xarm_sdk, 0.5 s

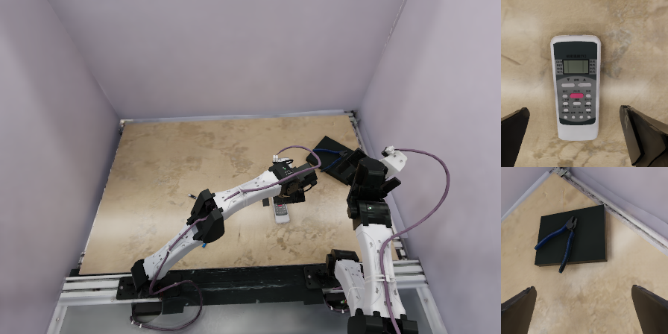R 254 -390 241, 78 -48 -39, -61 -73 -32, 94. L 262 -153 61, 43 3 -90, 7 -100 0, 95. Camera -182 -33 945, 56 -1 -83, -5 -100 -2
right.set_servo_cartesian([254.5, -389.7, 240.9, -141.4, -59.6, -74.3])
right.set_gripper_position(847)
left.set_servo_cartesian([261.5, -152.5, 61.2, -179.9, -25.3, 4.1])
left.set_gripper_position(850)

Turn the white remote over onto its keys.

right.set_servo_cartesian([254.1, -389.7, 241.7, -140.8, -59.7, -74.9])
left.set_servo_cartesian([261.8, -152.6, 42.6, -179.7, -25.3, 4.1])
